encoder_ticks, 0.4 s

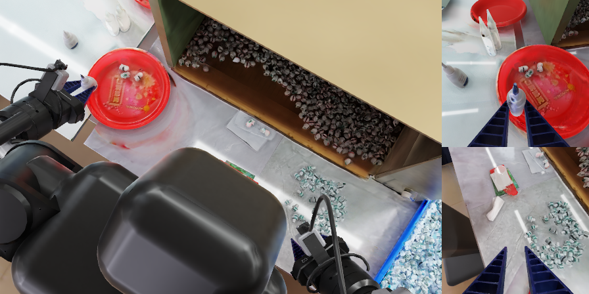R joints 5 -96 42 -140 128 -16 76, 177 -189 82, 23 59 -77, 93 -37 0, 28. L joints 57 51 5 -123 19 1 65, 212 401 69, 80 -6 -59, -8 -100 0, 23. Camera 87 -45 1139, 15 10 -98, 54 -84 0
2110,958,2531,456,3504,1870,2915,28,2694,2626,2109,652,2267,2056,2784,23

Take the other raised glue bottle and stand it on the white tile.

2721,956,2058,527,3739,1977,3195,28,2584,2432,2230,704,2268,2263,2732,17
